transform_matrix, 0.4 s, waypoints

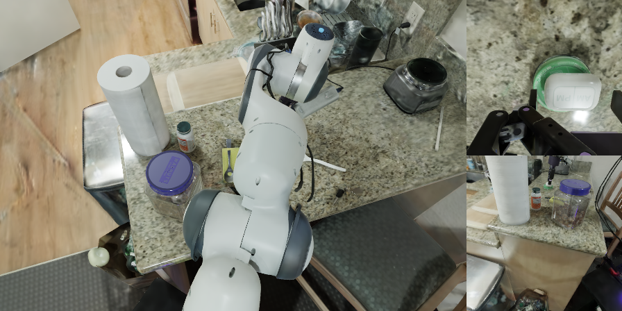R 778 183 41, 7 13 -99, -89 45 0, 78. Camera 134 -2 804, 46 27 -84, 51 -86 0
matrix: -0.449 -0.891 0.068 0.778 -0.881 0.454 0.132 0.183 -0.149 0.000 -0.989 0.041; gripper: 0.078

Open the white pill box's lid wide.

matrix: -0.450 -0.891 0.066 0.778 -0.881 0.455 0.127 0.181 -0.143 -0.001 -0.990 0.040; gripper: 0.077
